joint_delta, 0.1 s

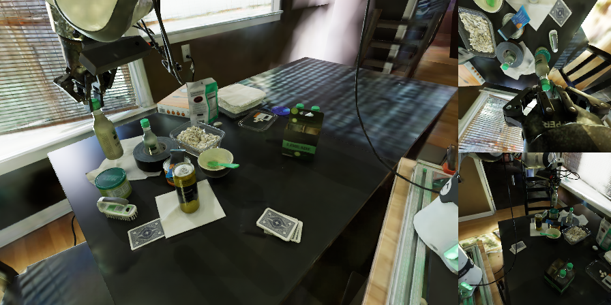R joints 15 36 8 -82 -14 137 20, 754 275 300, 35 4 -94, -17 99 -2, 26. Camera 190 486 526, 50 -63 -60, -80 -60 -4

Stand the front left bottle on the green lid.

R503618519646508468443474
